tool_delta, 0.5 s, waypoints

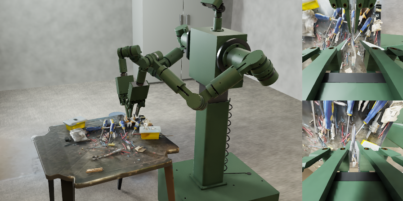R -120 742 1806, 13 95 -27, 92 -1 40, 8. L -94 713 1748, -18 91 38, 91 1 41, 28. Camera 860, 0 34 94, 100 0 0

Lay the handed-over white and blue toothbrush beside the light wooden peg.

R500500500500500500494 L500500510500500500506
